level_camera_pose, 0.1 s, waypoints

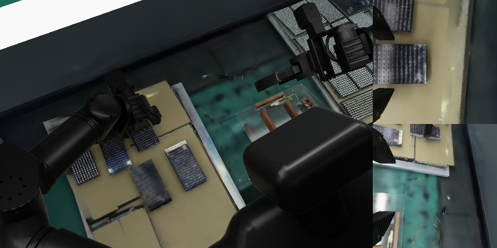R 218 779 491, -47 86 17, 80 35 48, 80. L -142 944 437, -7 99 13, 87 0 49, 80. Camera 1000, 0 90 43, 100 0 0
R554695373453586517580535548080 L464736359493599513587500549080

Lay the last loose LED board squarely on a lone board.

R554695373452586517580535548081 L464731359492599513587500549081
